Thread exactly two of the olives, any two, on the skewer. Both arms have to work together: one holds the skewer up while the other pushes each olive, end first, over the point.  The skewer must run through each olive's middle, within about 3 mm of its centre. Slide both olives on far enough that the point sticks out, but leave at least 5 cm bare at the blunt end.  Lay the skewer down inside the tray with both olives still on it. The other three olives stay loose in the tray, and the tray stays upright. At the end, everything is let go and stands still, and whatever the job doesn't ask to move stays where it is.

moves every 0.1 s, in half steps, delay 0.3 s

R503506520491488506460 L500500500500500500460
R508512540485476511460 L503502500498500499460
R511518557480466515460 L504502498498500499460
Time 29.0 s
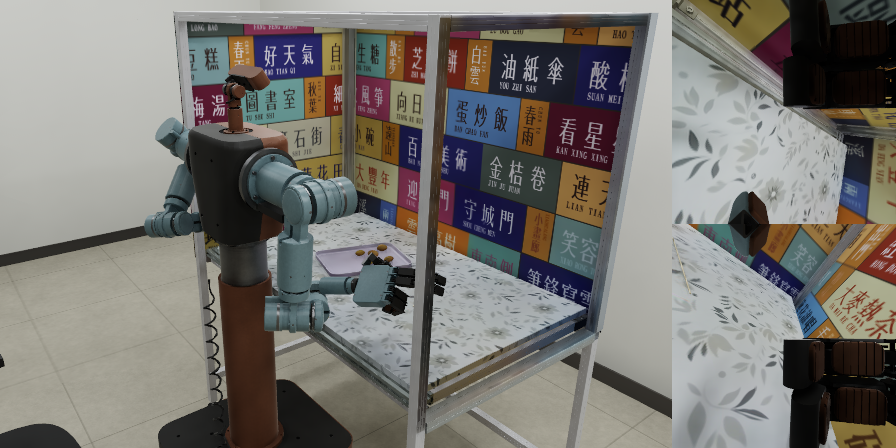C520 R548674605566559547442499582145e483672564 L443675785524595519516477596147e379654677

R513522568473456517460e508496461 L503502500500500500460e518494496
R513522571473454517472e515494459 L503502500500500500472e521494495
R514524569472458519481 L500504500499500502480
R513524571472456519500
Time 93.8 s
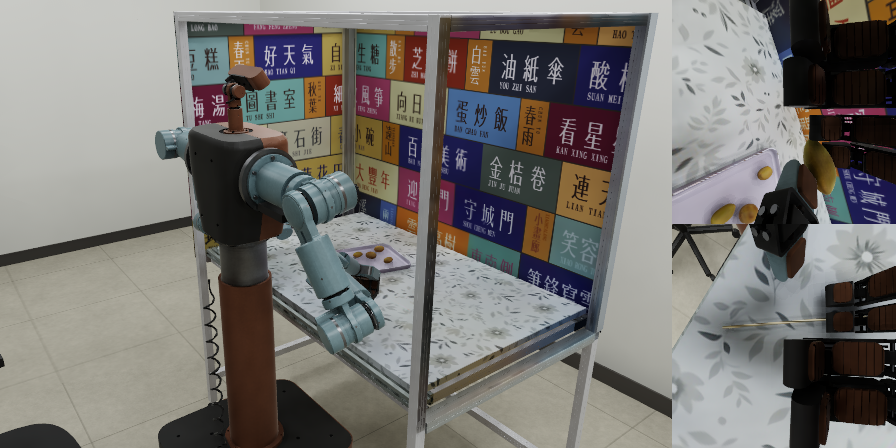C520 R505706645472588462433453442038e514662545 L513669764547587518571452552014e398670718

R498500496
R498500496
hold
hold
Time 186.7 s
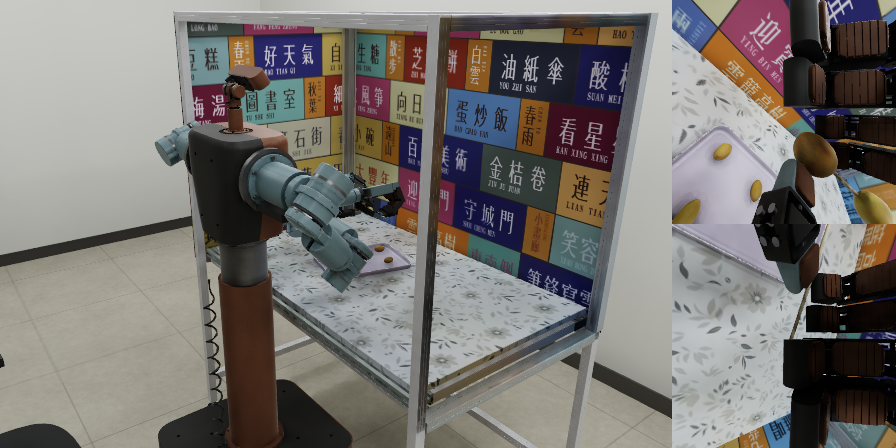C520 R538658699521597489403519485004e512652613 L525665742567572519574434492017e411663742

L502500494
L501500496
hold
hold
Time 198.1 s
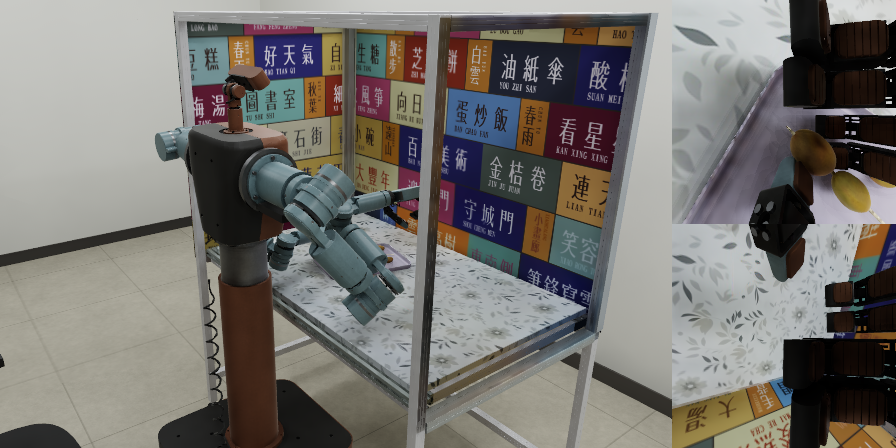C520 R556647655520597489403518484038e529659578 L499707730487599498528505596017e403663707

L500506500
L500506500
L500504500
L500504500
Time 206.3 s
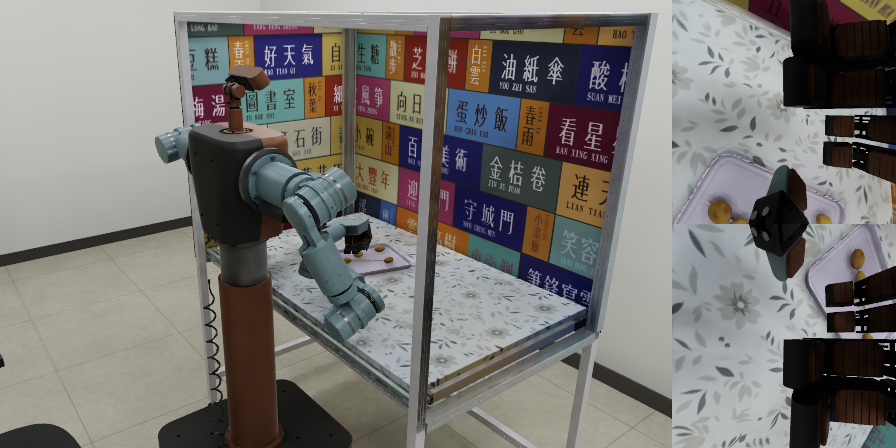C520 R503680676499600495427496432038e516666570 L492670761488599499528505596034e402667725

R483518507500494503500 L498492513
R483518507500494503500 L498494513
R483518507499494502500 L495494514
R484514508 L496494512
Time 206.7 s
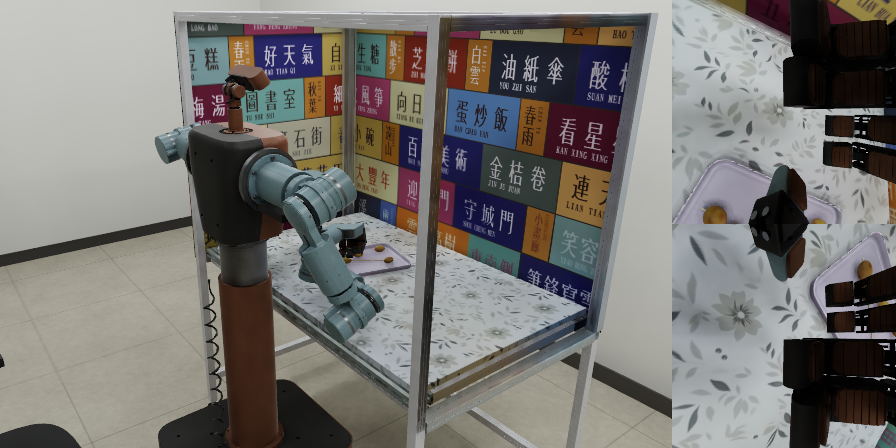C520 R499684679497600495431495428039e516667570 L492669764488599499528505596034e402667726

R488518506500498500500 L499494512
R492524504 L498494513
R495526504500498500500 L496494512
R495522504 L497494510
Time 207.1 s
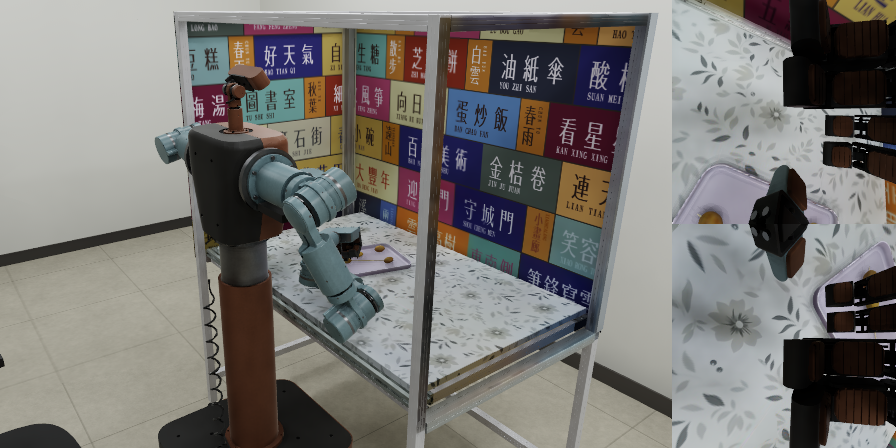C520 R496688680496600495433494426039e515667570 L491668767488599499528505596034e402667728

R496520502 L497494510
R495518504 L497494510
R497518505500498500500 L499496509e499500494
R496516502 L500496507e500500493
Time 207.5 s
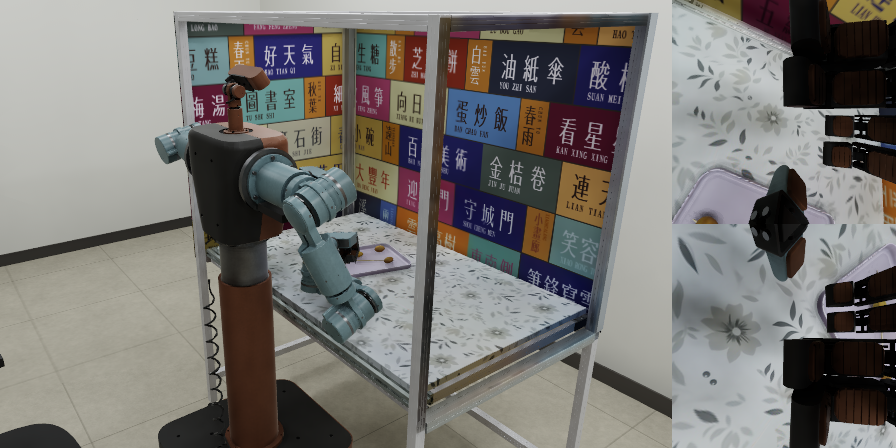C520 R494693681496600495434494426039e515667570 L491667769488599499528505596034e403667729

R497514500 L498498506
R498512503 L498496506
R498510503 L498498506
R497508500 L499498504
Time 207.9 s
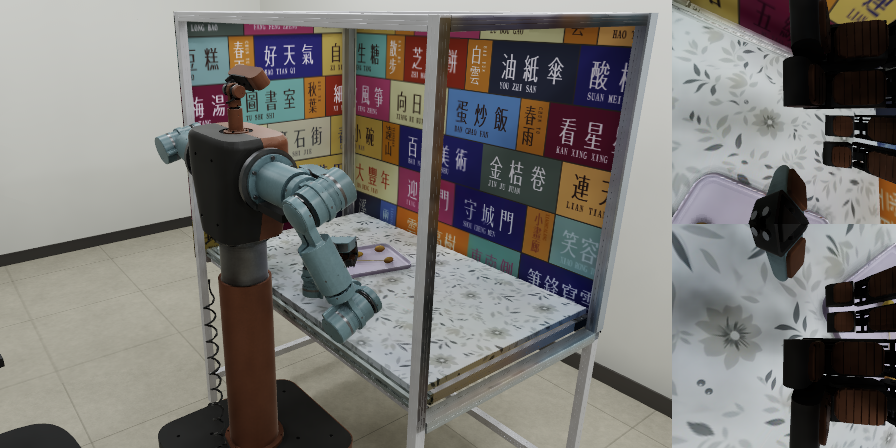C520 R493696681496600495434494425039e514667570 L490666772488599499528504596034e403667729

R499508502 L499498504
R499508502 L499496504
R499508502 L498498503
R499506502 L498498503
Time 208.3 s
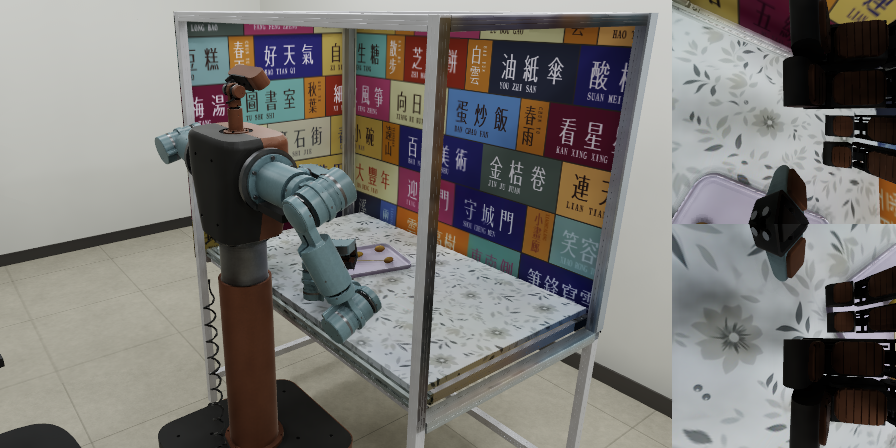C520 R493698682496600495434494425039e514667571 L490666772488599499528505596034e403667730

R500506500 L499498504
R500506500
R500504500 L499498502
R500504500
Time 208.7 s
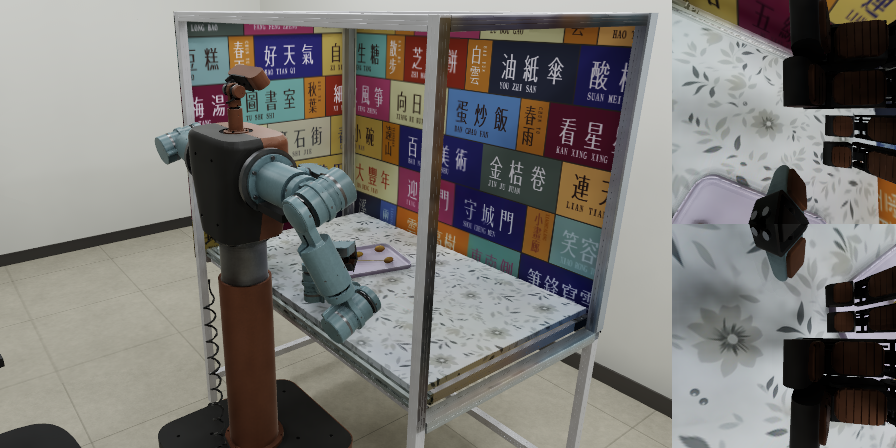C520 R493700682496600495434494425039e514667571 L490665773488599499528505596034e403667730

R499504502 L500498503
R499504502
R500504500 L499498502
R500506500 L499498502
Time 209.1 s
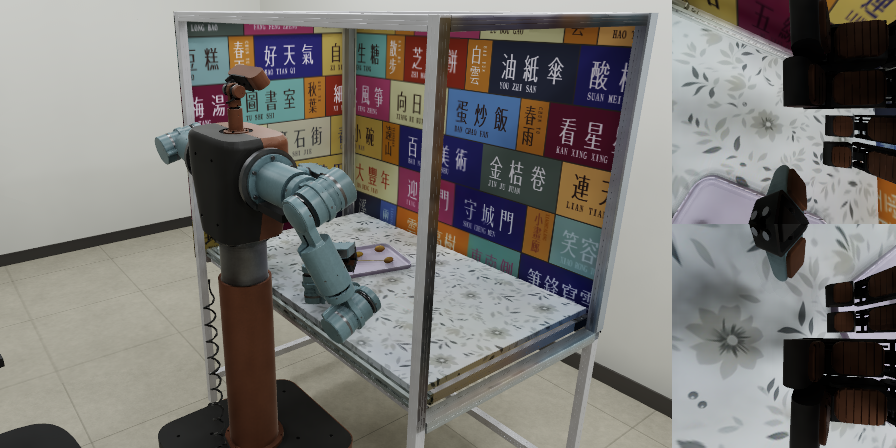C520 R493701682496600495434494425039e514667571 L490665773488599499528505596034e403667730

R499506502 L500500503
R499504502 L499500504
R500504500
R500504500 L499498502
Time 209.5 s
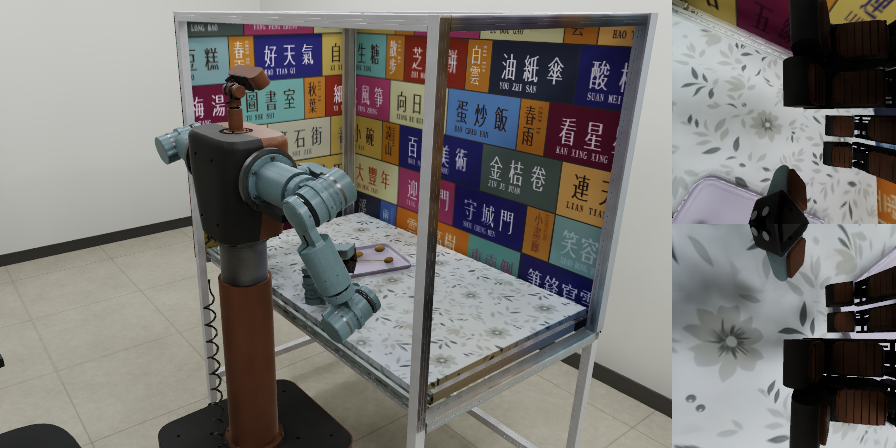C520 R493702682496600495434494425039e514667571 L490665774488599499528505596034e403667730

hold
hold
hold
hold
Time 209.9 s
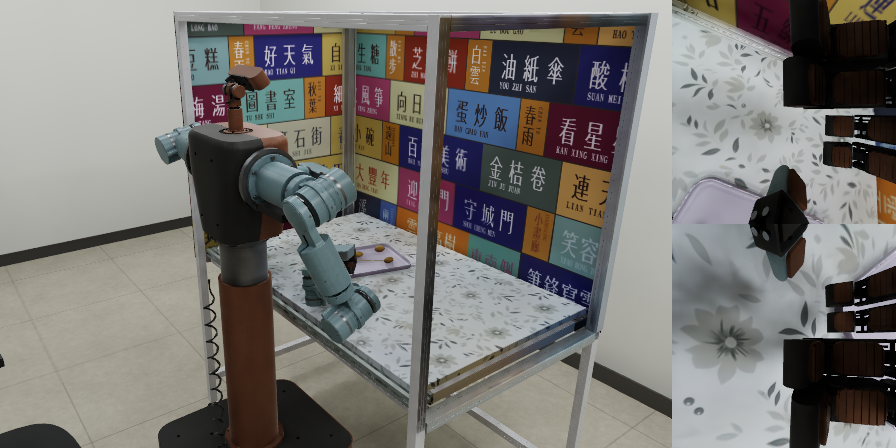C520 R493702682496600495434494425039e514667571 L490664774488599499529505596034e403667731

R500502500499498502500
R500504500
R502504501
R500506500
hold
R500502500
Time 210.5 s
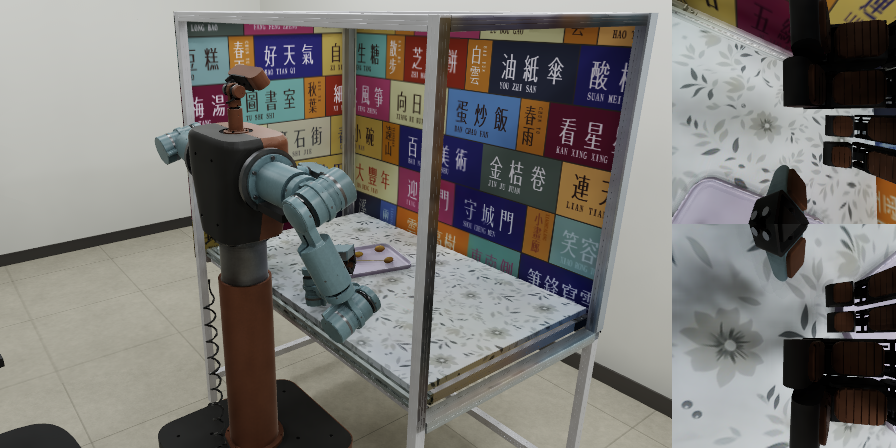C520 R492703683495600495435493424039e514667571 L490664774488599499528505596034e403667731

R499504502
R499506502
R500506500
R500506500
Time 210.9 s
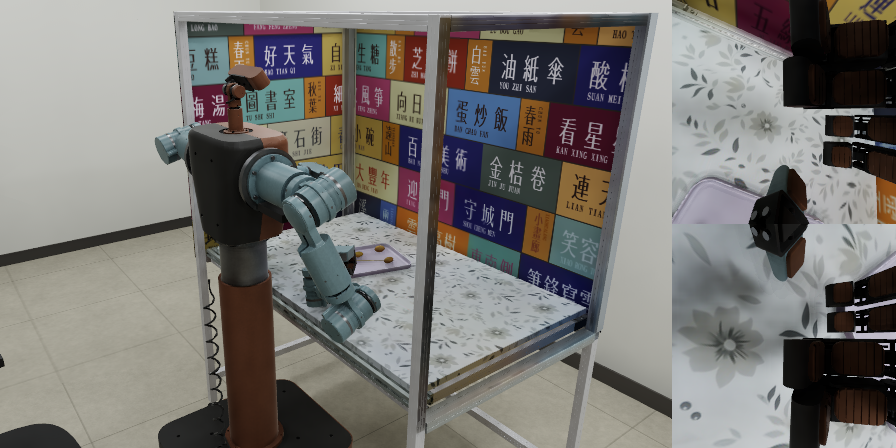C520 R492704683495600495435493425039e514667571 L490664774488599499528505596034e403667731

R500504500
R500504500
R500504500
R500506500
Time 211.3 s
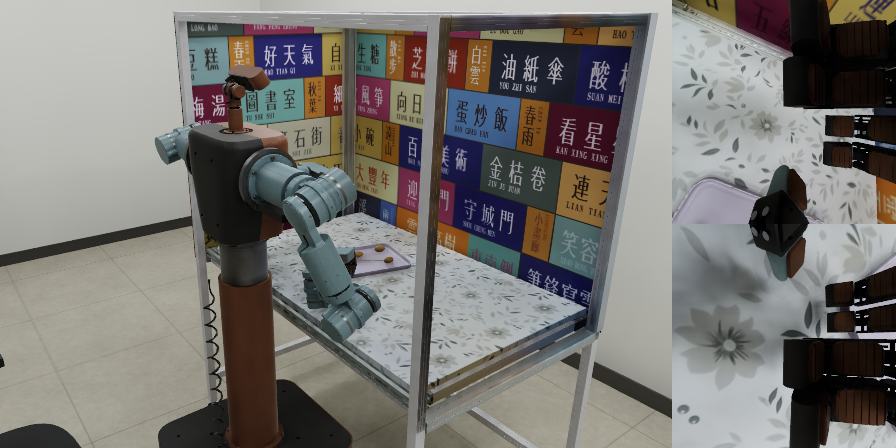C520 R492705683495600495435493425039e514667571 L490664774488599499528505596034e403667731

R499506502
R499504502
R500504500
R500506500
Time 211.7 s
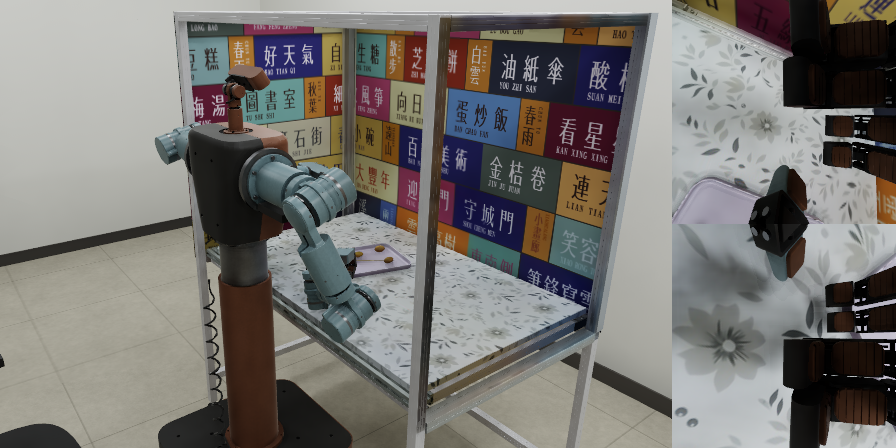C520 R493706683495600494435493425039e514667571 L490664774488599499528505596034e403667731

R500504500
R500504500
R500504503500498500500
R499504504
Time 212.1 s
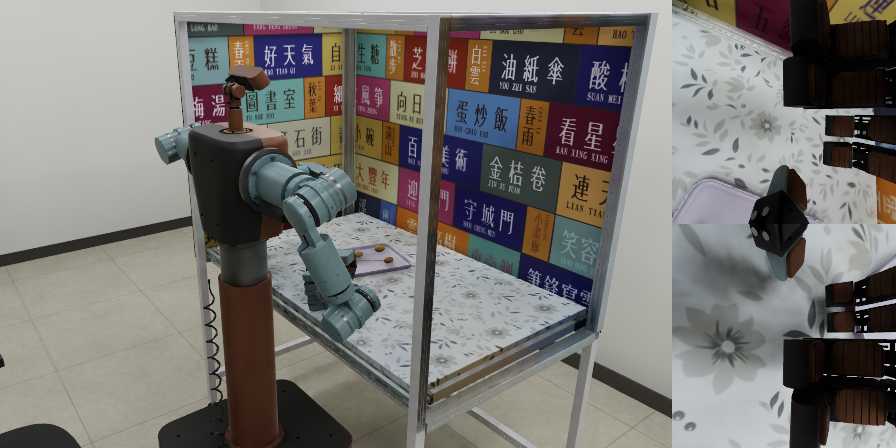C520 R493707683495600494435493425039e514667572 L490664774488599499528505596034e403667731

R500504503
R499504502
R499504504
R500502503
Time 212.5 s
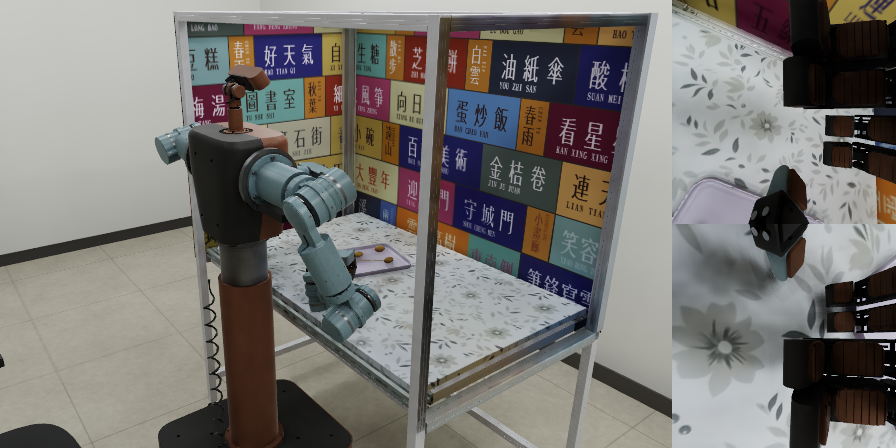C520 R493708683496600495435493424039e514667572 L490664774488599499528505596034e403667731

R499500502
R499502504
R499502504
R499500504
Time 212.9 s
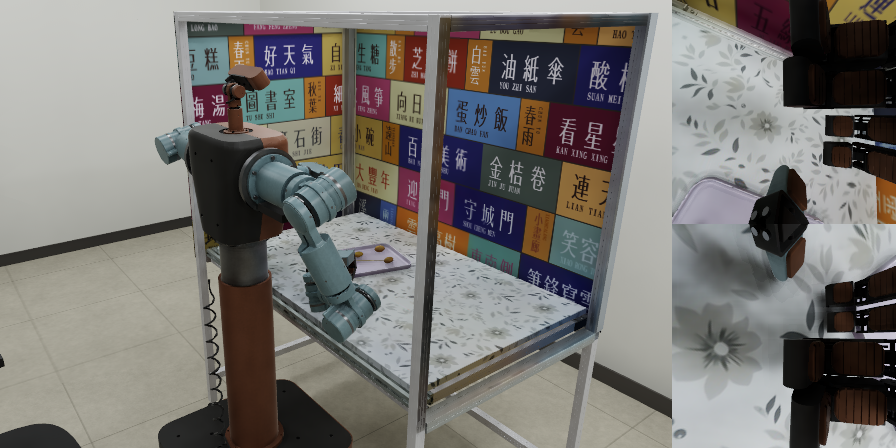C520 R492708684496600495435493424039e514667573 L490664774488599499528505596034e403667731

R499500504
R499500504
R499502504
R499502504
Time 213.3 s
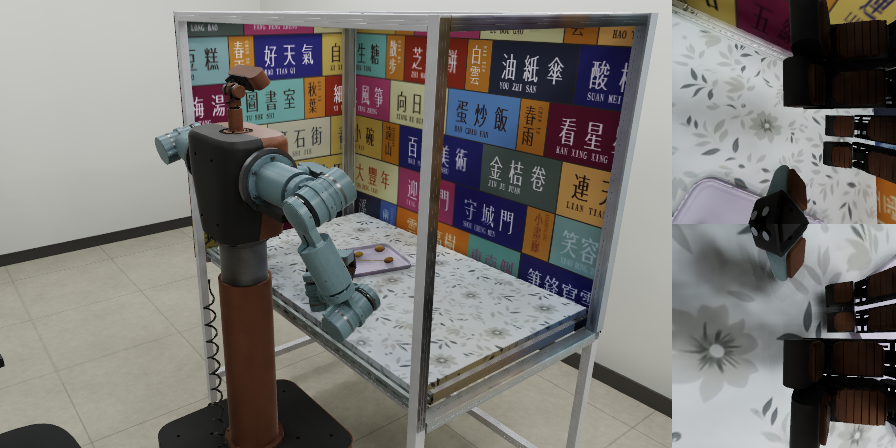C520 R492708685496600495435493424039e514667574 L490664774488599499528505596034e403667731

R500500500
R500500500
hold
hold
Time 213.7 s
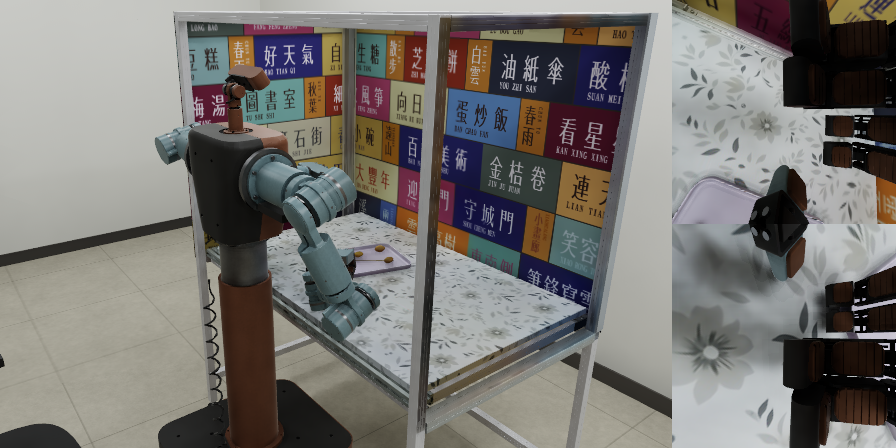C520 R492708686496600495435494424038e514667575 L490664774488599499528505596034e403667731

R499500502
R499500504
R500500507
R500500507
R499500504
R499500504
R498500506
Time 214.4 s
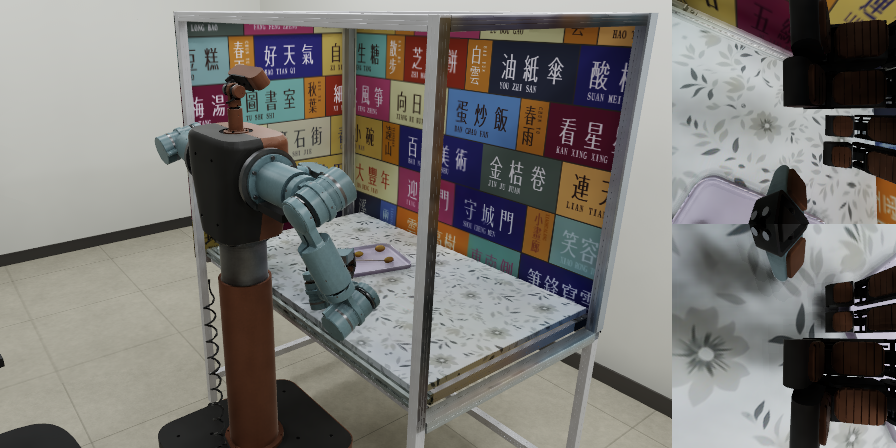C520 R492708687496600495435494424038e513667576 L490664774488599499528505596034e403667731

R498500506
hold
R500500503
R499500504
